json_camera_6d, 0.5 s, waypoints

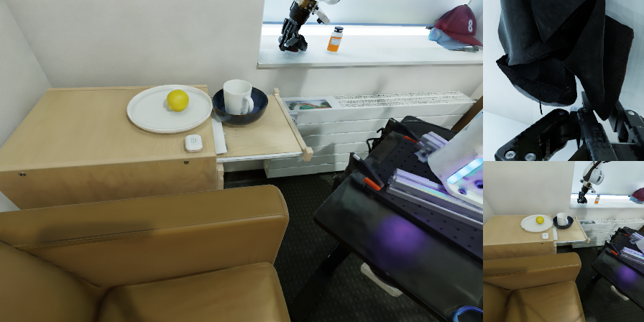R 176 -490 1003, -35 54 77, 21 84 -50, 19. Camera 487, 6 -69 -72
{"arm": {"position": [0.176, -0.490, 1.003], "rotation": [0.915, 0.011, 0.403, 0.209, 0.843, -0.496], "gripper": 0.019}}

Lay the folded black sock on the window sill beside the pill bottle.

{"arm": {"position": [0.172, -0.476, 1.003], "rotation": [0.915, 0.013, 0.403, 0.211, 0.837, -0.505], "gripper": 0.001}}
